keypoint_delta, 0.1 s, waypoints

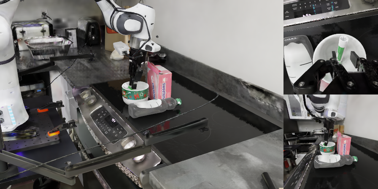R -38 491 1262, -17 98 -5, -28 0 96, 39. Camera 584, 0 39 92, 100 0 0

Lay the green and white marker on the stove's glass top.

R493523496501499496499500505
